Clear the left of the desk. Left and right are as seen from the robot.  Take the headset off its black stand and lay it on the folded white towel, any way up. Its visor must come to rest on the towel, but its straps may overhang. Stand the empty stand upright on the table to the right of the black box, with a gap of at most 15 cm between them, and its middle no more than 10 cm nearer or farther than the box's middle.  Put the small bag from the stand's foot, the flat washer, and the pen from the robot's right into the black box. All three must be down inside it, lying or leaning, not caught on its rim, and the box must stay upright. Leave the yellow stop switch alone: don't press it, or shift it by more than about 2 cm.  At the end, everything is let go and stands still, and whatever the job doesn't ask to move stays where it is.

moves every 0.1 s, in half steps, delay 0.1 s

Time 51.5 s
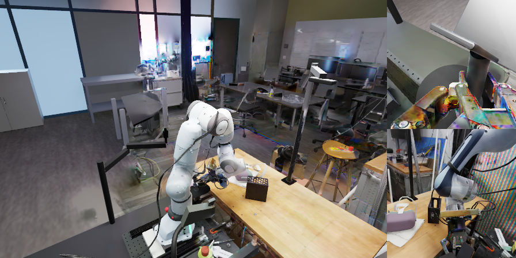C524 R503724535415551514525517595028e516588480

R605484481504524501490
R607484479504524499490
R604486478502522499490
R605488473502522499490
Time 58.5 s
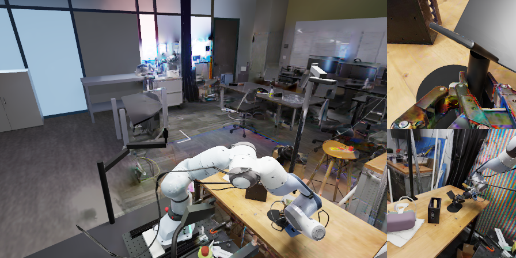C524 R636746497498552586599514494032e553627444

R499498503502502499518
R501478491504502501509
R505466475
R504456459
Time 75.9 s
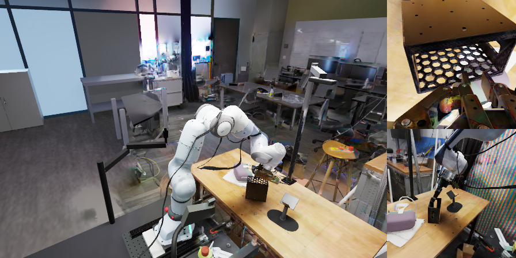C524 R605718547485588546407471524023e523592484

R484428450488516510511
R481458460490510507500
R478482471492506507500
R478496478492504507500
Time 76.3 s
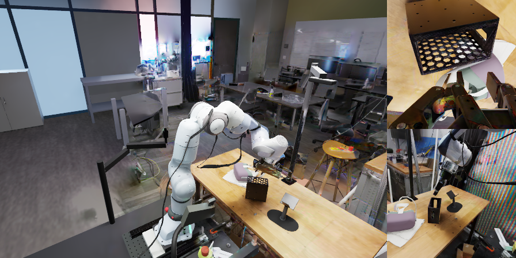C524 R606707544487588545409471530035e516589481

R479500479492504507500
R481496481492504507500
R487494485493502504500
R491490490
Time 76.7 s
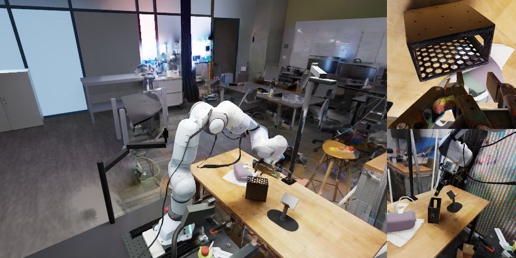C524 R604708542485589543410469532035e516588481

R494492495
R496496499
hold
R501504502
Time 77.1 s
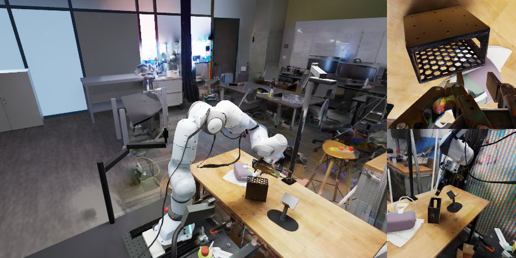C524 R603706541485590542410469533035e514588480

R501504504
R503504503
R503502503
R505502503
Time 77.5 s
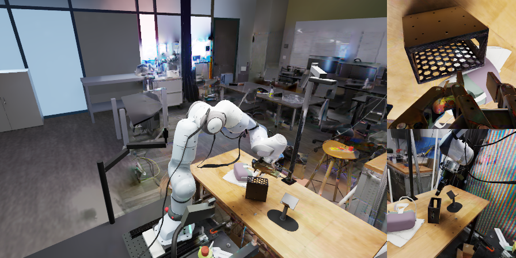C524 R602706541484590542410469532035e514588480

R504502501
R504502501
R504502501
R504508492500504500500e504502501
R502522468495510504500e505502496
R501542429486522509500e504500492
R492566383477536514500e505500488
R482584342470548518500e503500482
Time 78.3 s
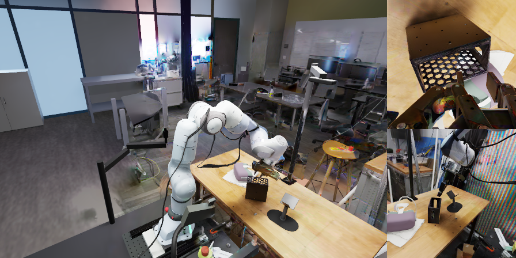C524 R602709535484591539413468539035e514588480

R466598312464558520500e501498477
R445604291461566523500e498496473
R423604283459572523500e495496470
R400600282459576523500e490494468
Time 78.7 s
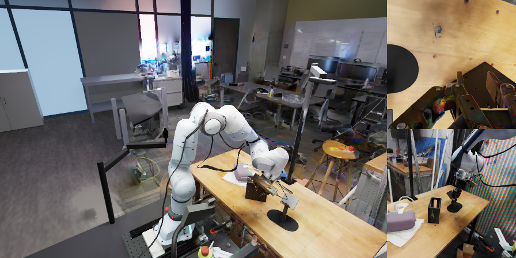C524 R598723507483595526432470567035e515588477

R380592293459578521500e487494466
R363582311460578521500e483492466
R351570335464574520500e479492467
R347558362469570516500e475490468
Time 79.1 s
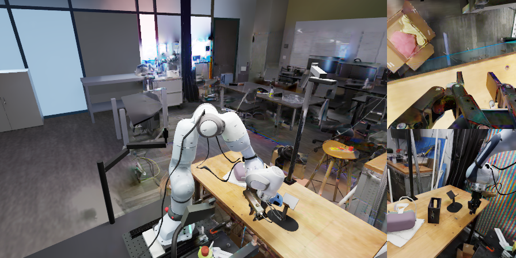C524 R581739474477597511467481593035e516588472

R352546389473564515500e471490469
R362534416476558512500e468490472
R381524441482550508500e469490476
R406516462487540504500e471490480
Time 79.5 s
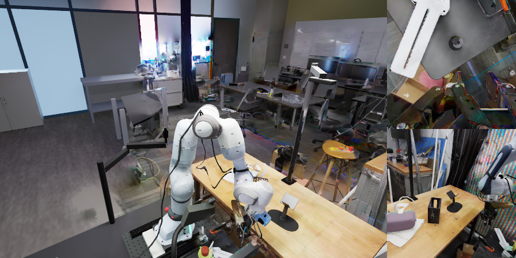C524 R557748455469595504503496600035e515587468

R437506480492528501500e472490486
R467498494496516499500e476492491
R488494502499508496500
R497494505
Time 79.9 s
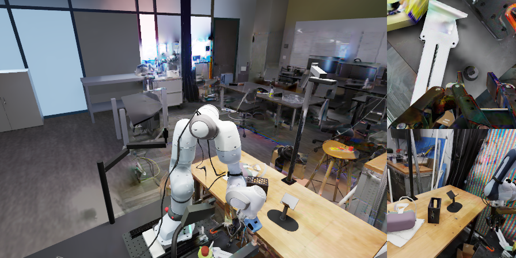C524 R549750451468595504513500599035e513587467

R500494506
R498494507
R498494507
R498494507
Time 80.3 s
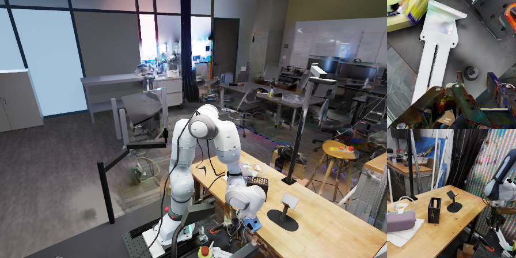C524 R549749451469595504514500599035e512587466

R499496504
hold
hold
hold
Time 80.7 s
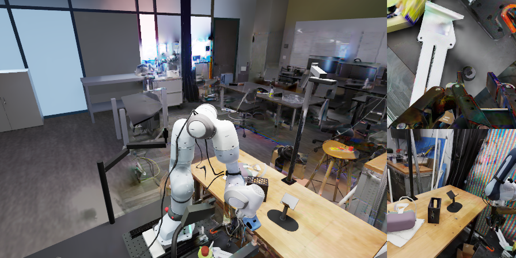C524 R549749452470595505514500599035e511586466

hold
hold
R496518499
R494532500
R489544499
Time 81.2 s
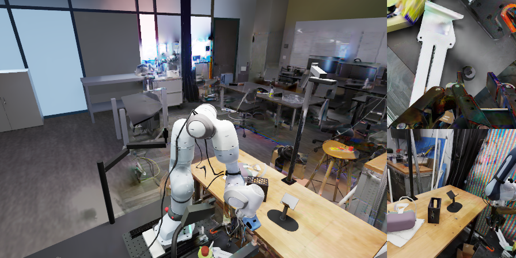C524 R549749452471595505514500599035e511586466

R490542501
R492542502
R494538502
R497536503
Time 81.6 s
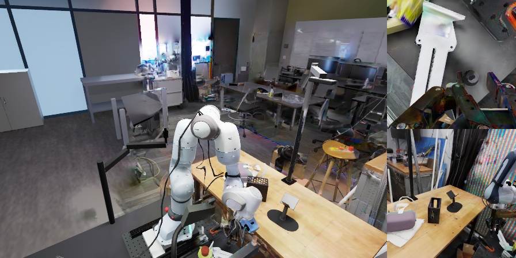C524 R547753452471596504516501599035e515588467

R496534501
R498530501
R498530501
R499530498
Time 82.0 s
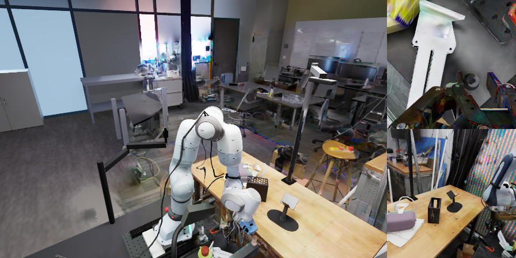C524 R546756453471596504516501599035e520589469

R499526498
R501522497
R503518497
R505514496
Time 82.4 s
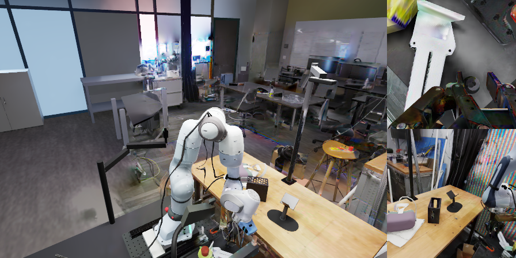C524 R546758453470595503515501599035e522590469

R505512496
R505512496
R505512494
R503510497
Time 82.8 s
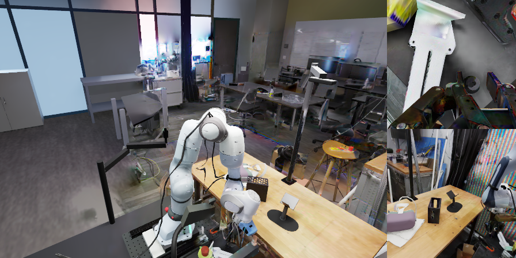C524 R546759453470595504515500599035e523591469

R501506497
hold
hold
R499496503
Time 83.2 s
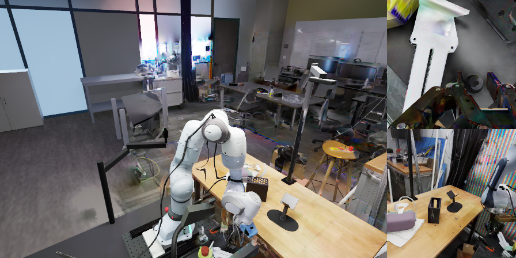C524 R546760452469595504514500599035e525592469

R499496503
R499496503
R499496503
R499496503
R499496503
R499496503
R499496503
R499498503
R499502504
R499504503
R499506503
R499508503
R498510501
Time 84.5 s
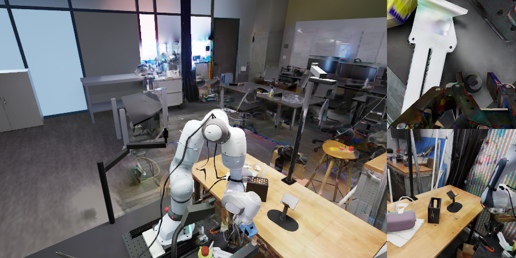C524 R546760453470595505515500599035e525592469

R497510499
R497512497
R497510497
R496510495
